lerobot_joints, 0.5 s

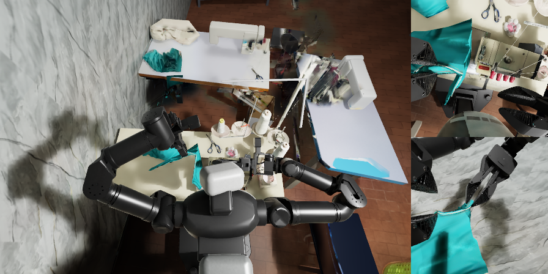R joints 57 -89 -61 -153 -148 20 10, 235 12 473, 10 99 -5, 47 -9 -88, 31. L joints 13 135 62 -118 86 74 -70, 277 147 488, -13 -28 -95, -97 -17 18, 9. Camera -128 49 1408, 47 0 -88, -2 -100 -1
{"right_j1.pos": 57.3, "right_j2.pos": -89.3, "right_j3.pos": -61.1, "right_j4.pos": -152.7, "right_j5.pos": -148.4, "right_j6.pos": 19.8, "right_j7.pos": 10.3, "right_grip.pos": 34, "left_j1.pos": 13.3, "left_j2.pos": 134.5, "left_j3.pos": 61.8, "left_j4.pos": -118.2, "left_j5.pos": 85.9, "left_j6.pos": 74.1, "left_j7.pos": -70.3, "left_grip.pos": 10}

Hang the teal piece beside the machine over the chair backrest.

{"right_j1.pos": 65.7, "right_j2.pos": -101.1, "right_j3.pos": -54.5, "right_j4.pos": -159.0, "right_j5.pos": -131.4, "right_j6.pos": -5.7, "right_j7.pos": 10.4, "right_grip.pos": 33, "left_j1.pos": 13.3, "left_j2.pos": 134.5, "left_j3.pos": 61.8, "left_j4.pos": -118.2, "left_j5.pos": 85.9, "left_j6.pos": 74.1, "left_j7.pos": -70.3, "left_grip.pos": 0}
